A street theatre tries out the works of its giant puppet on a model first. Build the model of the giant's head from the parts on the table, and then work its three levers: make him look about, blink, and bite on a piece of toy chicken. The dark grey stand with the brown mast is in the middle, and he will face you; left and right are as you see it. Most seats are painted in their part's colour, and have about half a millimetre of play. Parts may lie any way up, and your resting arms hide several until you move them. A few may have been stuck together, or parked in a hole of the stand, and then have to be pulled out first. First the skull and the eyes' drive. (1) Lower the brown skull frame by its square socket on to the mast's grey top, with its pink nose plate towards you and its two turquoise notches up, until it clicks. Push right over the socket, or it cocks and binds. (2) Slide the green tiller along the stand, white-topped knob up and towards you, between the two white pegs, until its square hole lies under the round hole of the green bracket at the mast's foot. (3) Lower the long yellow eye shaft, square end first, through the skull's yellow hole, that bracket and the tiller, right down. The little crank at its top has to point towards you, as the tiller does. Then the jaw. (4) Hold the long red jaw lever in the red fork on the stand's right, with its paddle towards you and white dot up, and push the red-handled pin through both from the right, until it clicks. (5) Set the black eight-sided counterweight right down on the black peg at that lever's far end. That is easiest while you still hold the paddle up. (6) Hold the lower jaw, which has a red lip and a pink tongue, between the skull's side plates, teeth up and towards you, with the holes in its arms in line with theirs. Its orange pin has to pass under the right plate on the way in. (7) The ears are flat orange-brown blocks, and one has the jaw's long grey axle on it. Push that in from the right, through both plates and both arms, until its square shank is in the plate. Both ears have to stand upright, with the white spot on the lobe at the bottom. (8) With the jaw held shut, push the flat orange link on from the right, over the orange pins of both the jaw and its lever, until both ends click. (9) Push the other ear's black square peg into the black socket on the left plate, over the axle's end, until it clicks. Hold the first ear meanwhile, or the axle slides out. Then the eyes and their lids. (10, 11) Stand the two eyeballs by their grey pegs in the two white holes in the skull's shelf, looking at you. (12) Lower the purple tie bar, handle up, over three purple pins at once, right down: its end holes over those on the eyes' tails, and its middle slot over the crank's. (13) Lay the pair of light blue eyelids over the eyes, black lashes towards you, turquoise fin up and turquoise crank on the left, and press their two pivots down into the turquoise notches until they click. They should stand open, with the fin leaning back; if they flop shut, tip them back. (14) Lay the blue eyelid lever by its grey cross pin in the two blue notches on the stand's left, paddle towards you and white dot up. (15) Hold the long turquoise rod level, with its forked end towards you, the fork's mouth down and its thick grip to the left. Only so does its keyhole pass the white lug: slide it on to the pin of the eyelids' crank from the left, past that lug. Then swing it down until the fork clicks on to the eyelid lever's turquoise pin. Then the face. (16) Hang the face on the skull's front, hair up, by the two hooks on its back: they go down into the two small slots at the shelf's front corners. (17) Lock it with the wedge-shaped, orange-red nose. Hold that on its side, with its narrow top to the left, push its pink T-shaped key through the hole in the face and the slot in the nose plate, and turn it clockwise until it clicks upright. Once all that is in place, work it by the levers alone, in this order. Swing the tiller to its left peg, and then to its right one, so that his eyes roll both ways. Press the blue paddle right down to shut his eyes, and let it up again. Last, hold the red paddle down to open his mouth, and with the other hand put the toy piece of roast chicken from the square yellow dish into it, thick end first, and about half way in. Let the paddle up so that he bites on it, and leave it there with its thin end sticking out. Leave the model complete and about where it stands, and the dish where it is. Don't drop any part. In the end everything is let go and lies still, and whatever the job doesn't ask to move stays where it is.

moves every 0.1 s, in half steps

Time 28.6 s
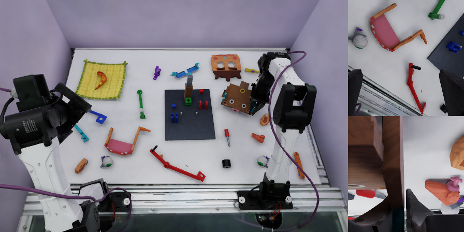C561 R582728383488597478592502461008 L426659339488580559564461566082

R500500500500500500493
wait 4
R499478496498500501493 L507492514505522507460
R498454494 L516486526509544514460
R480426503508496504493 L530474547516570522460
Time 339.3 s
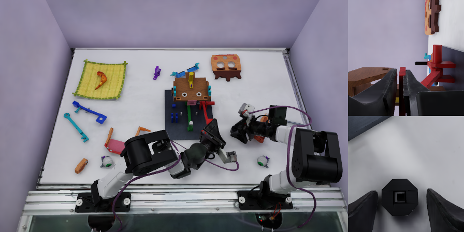C561 R562736367425551542550501587050 L540714366565500576502600499010

hold
R500500500500500500460
R499500498500500500460
R499500498500500500460
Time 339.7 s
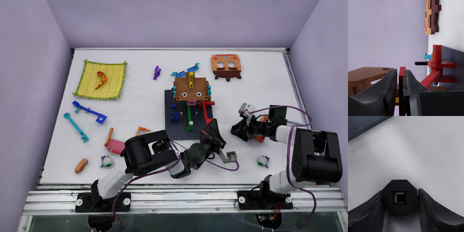C561 R562736368425550542549501587032 L540714366565500576502600499010

R500500500500500500469
R499500498500500500469
R499500498500500500469
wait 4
R499482492496500499490
R499466485492500501490
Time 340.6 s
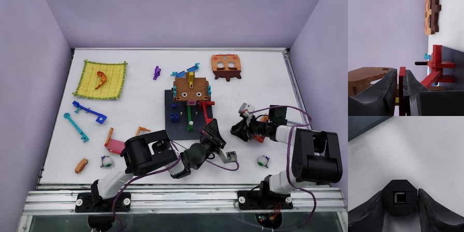C561 R562736367425551542549501587032 L540714366565500576502600499010

R497448497492496501490
R495436517496492499490
R485430559497484499490
R473432584496476499490
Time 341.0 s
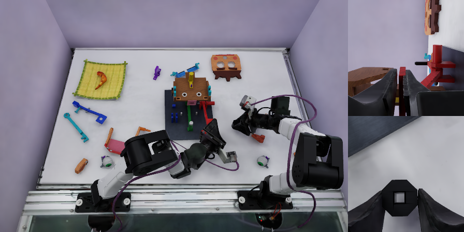C561 R561725372424552538546502589032 L540714366565500576502600499010

R459440606494470500490
R451448613492466501490
R438456605490464501490
R428458600491462503490
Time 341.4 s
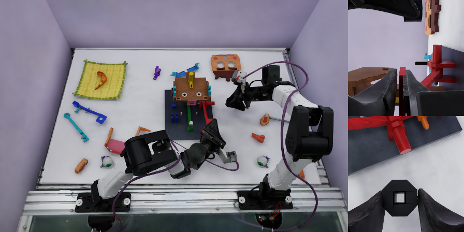C561 R556718391420554528533501594032 L540714366565500576502600499010

R412464593491460505490
R404472588494460506490
R407484567494464506490
R413492548494468506490
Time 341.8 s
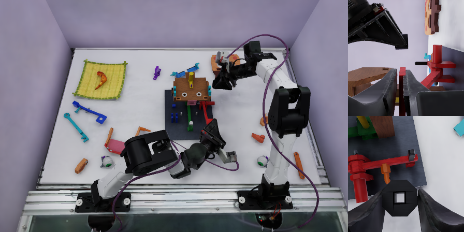C561 R540713412417554512513499599032 L540714366565500576502600499010

R431498521492474507490
R443498508492478507490
R453500500492480507490
R458500500494484508490
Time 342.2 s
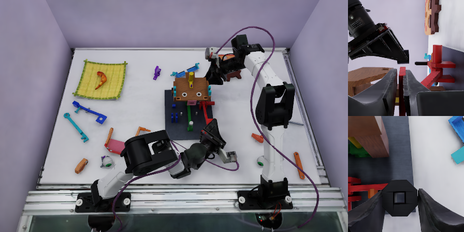C561 R532714417416554503502499600032 L540714366565500576502600499010

R469498496494488508490
R481498488494492506490
R489494487494494506490
R493490492496496508490
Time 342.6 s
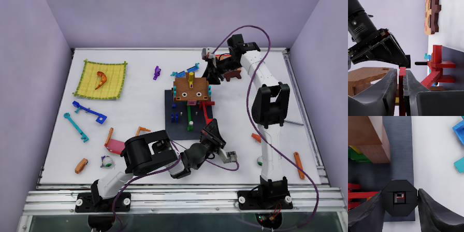C561 R530714417416554499499500600032 L540714366565500576502600499010

R492492494496498508490
R492494494496498508490
R494496496496498508490
R495498498498498505490
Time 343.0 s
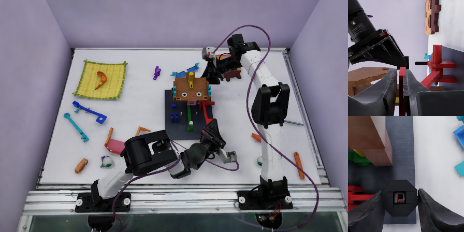C561 R529713416415552498498501600032 L540714366565500576502600499010

hold
hold
hold
hold
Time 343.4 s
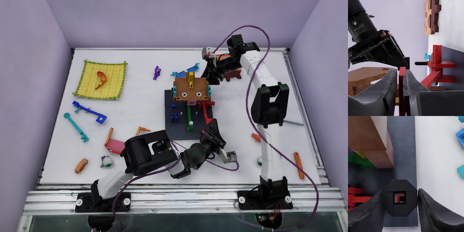C561 R528714416414551497498501600032 L540714366565500576502600499010

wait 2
R501502504501502502490
R504506505501502504490
R502512506
R501518504
R500522500
R502524499
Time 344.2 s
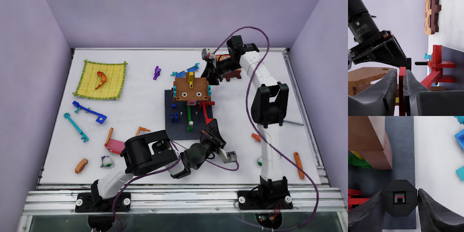C561 R528715416413550497497501600032 L540714366565500576502600499010

R502522499
R502522499
R502520499498502501490
R502518499
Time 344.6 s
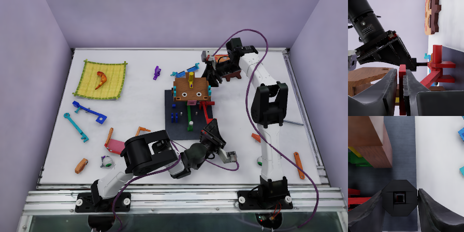C561 R528718416413550497497501600032 L540714366565500576502600499010

R502512499
R501512497
R503512497
R503510497
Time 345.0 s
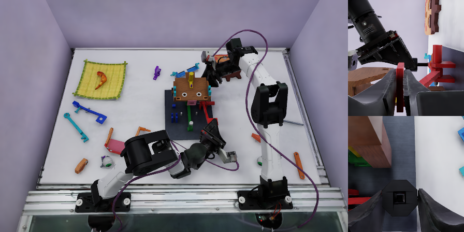C561 R528718416413550497497501600032 L540714366565500576502600499010

R503508497
R504508499
R504506499
hold
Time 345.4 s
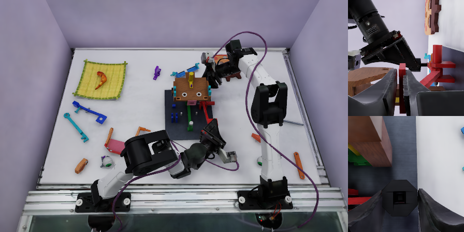C561 R528720416413550497497502600032 L540714366565500576502600499010

R502494499
R502490499
R502488499
R502488499
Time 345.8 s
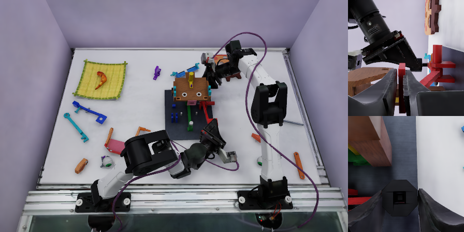C561 R528721416413550497498502600032 L540714366565500576502600499010

R502488499
R502488499
R502488499
R502490499
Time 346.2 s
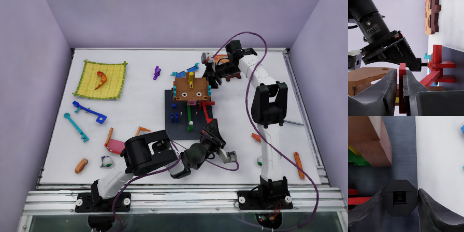C561 R528720416413549497498502600032 L540714366565500576502600499010

R502492499
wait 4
R500508500
R503512501
R503518501
R501522502
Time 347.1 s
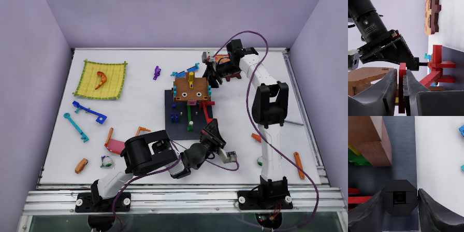C561 R528719416413549498498502600032 L540714366565500576502600499010

R501528502
R501534502
R499536503
R499536503
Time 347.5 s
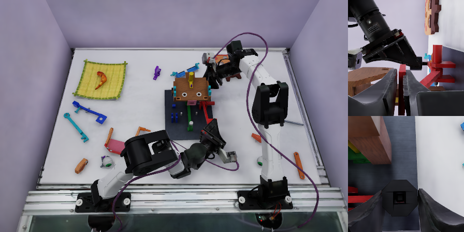C561 R529721416413549498499502600032 L540714366565500576502600499010

R498530501
R498526501
R498524501
R498520501
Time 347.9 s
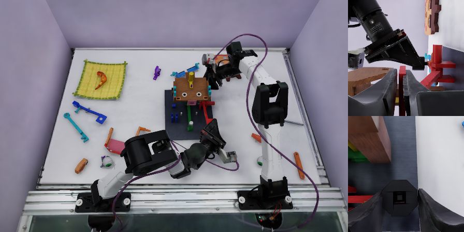C561 R529723416413549498499502600032 L540714366565500576502600499010

R498520501
R498518501
R498516501
R498512501
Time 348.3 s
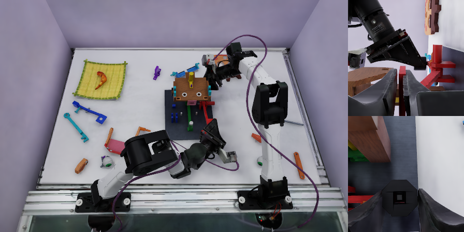C561 R529723416413549498499502600032 L540714366565500576502600499010

R498510501
R498510501
R498510501
R498510501
R498510501
R498510501
R498510501
R498506501
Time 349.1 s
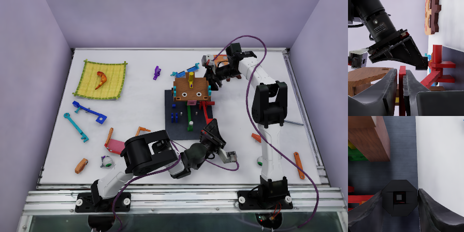C561 R529725416413549498498502600032 L540714366565500576502600499010

hold
hold
hold
R501500502500500500518 L500500500500500500518
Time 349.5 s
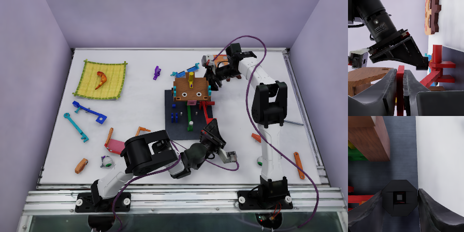C561 R529725416413549498498502600032 L540714366565500576502600499011

R501500502500500500518 L500500500500500500518
R501500502500500500517 L500500500500500500514
hold
hold
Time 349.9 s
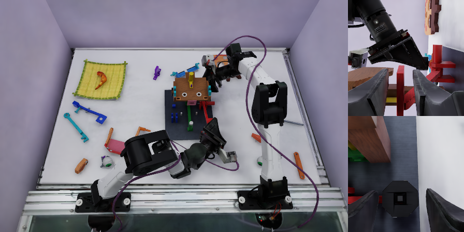C561 R528725416413549497498502600049 L540714366565500576502600499027

hold
hold
hold
hold
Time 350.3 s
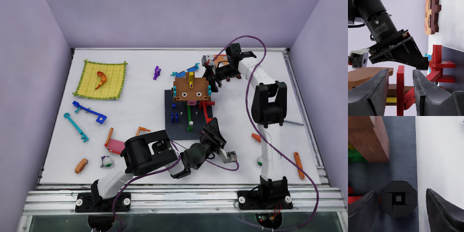C561 R528725416413549497498502600049 L540714366565500576502600499027

hold
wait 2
R508498497 L489498483501496497500
R513494495 L481496464501494497500
R520490495 L479506435497496499500
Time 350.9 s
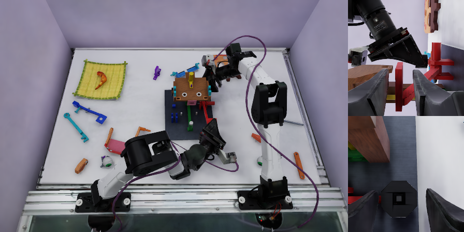C561 R528724416413549497498502600049 L540714365564500577502600499027

R524488496 L480514414493498498500
R531484493496500499500 L481496424481496488500
R534484488 L480482445470492477500
R552486498501500491500 L471446466457484458500
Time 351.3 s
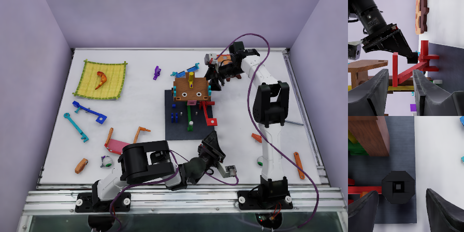C561 R532722416413549497497501600049 L538713352565503576505599491027

R570494507507500485500 L463428473446480445500
R597490497520498461500 L451410464435482432500
R619496483528496441500 L445402454429486421500
R637498442531492421505 L438420463425492414500
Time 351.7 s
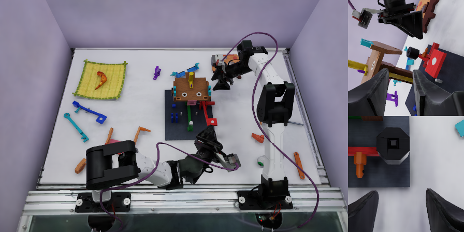C561 R542723418418558501497494600049 L534695348561499579537588472027

R646474416537488408505 L434442475424494413500
R649466411542486404500 L432494507423496415500
R650474427546484403500 L434530534422496418500
R652502443543484400500 L431562563422496420500
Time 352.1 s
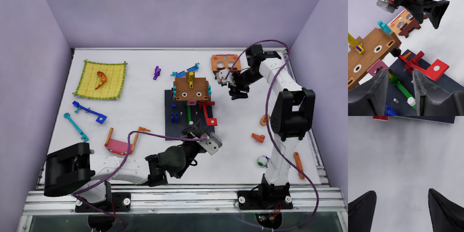C561 R562719401451587507483483597053 L521681349557496582576541449027

R655526451538484397500 L431574574423496417500
R651534435529484398500 L431574567427498414500
R649528419527484399500 L434566558429500409500
R633510414524484406500 L431556544430502406500
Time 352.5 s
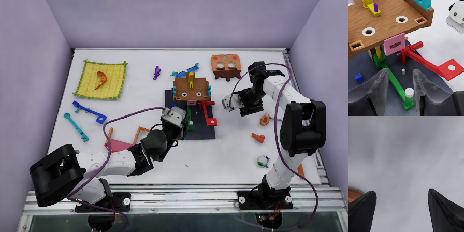C561 R581727387491599512467486593053 L506690362550501587586491451027

R620498419523484411500 L430546536433502401500
R595490445519488429500 L428538524436502398500
R577492455516492443500 L428534517438500397500
R554488479514496461500 L423532511443498399500
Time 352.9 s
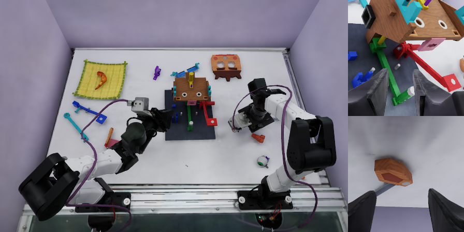C561 R592728377517597517457492590053 L491696369545504589574441466027

R536488489511498473500 L420526508448494402500
R525486498508500480500 L423520500456494412500
R518490498507500485500 L430516495460494419500
R517492494504500488500 L450510492471496436500
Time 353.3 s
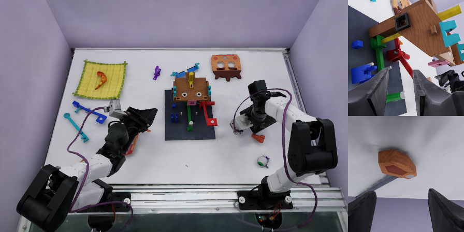C561 R594728377523595520455492589053 L476699371538506592546412487027

R514494493504500488500 L465510491478498451500
R512494492503500490500 L488510490485502469500
R509494495504502492500 L497510492491504482500
R506496498 L504506494494504489500
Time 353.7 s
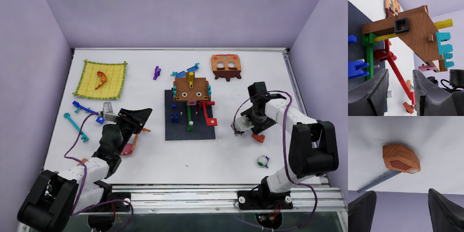C561 R596727376527594522455492589053 L474699370538506592531405493027

L501508496496504495500
L499512498
L499512498
L499512498
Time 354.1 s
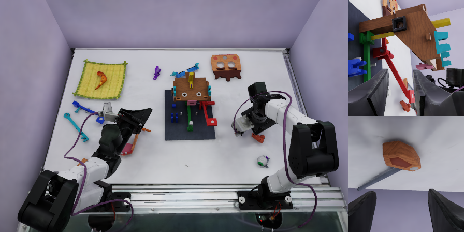C561 R596727376528593522455492589053 L474699370539506592529405493027

L499510498
L500508500
hold
hold
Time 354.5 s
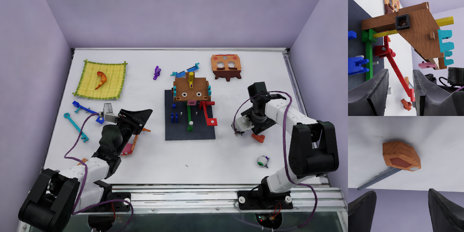C561 R596727376528593522455492589053 L474700370540507591529405494027

hold
hold
hold
R503512508503498501500
R508524516508496499500
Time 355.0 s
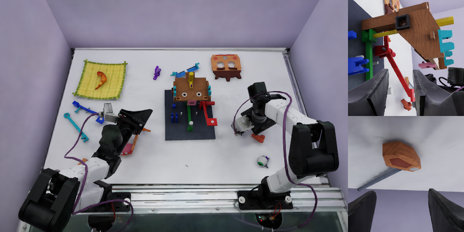C561 R596727376528593523455492589053 L474700370540507591529405494027

R512534517506496498500
R513538519504496499500
R511528519
R514530516
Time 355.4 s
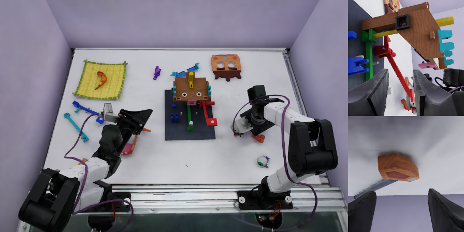C561 R597731378528593526454489588053 L474700370540507591529405494027

R512528510
R513530508
R511528507495496498500
R513526506495496498500
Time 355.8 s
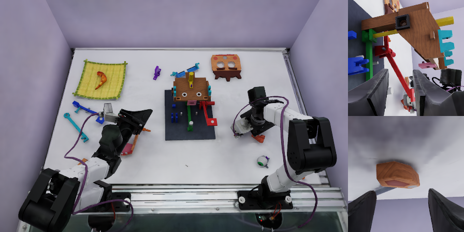C561 R598734378528593526454489588053 L474700370540507591529405494027

R512526504495496498500
R514528503496498499500
R511524502496498499500
R510520503496498499500
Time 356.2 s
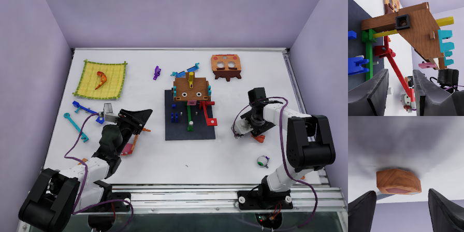C561 R598736379528593525454489588053 L474700370540507591529405494027

R507514502496496499500
R506512500496496499500
R506514500494496500500
R506514500494496500500
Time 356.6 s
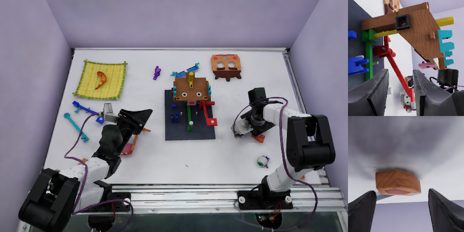C561 R599736379528593525454490588053 L474700370540507591529405494027

R504512501
R503506501
hold
R499498504
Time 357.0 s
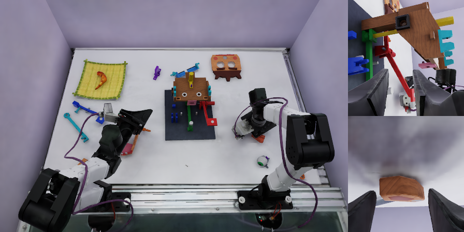C561 R599738378528593523453492588053 L474700370540507591529405494027

R499498503
R499498503
R499496503
R499496503
hold
R499498503
R499496503
hold
R499498503
R499498503
hold
R499498503
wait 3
R501498502502502499460
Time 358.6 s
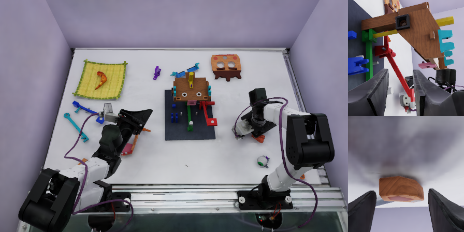C561 R599738378527593523452492588048 L474700370540507591529405494027

R501498502502502499460
R501498502502502499460
R503498501502502499461
R503498501502502499461
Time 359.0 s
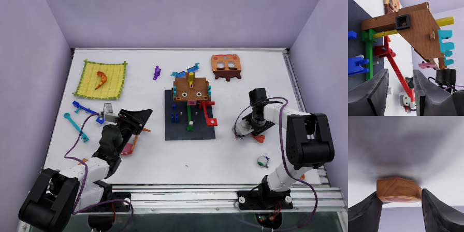C561 R599738378528593524453492588040 L474700370540507591529405494027

R503498501502502499461
hold
hold
hold
hold
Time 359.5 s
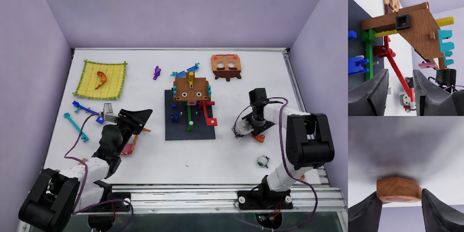C561 R599738379528593524453491588040 L474700370540507591529405494027

R501480491498504501490
R502462482494508502490
R495438485501520508490
R488418490509530514490
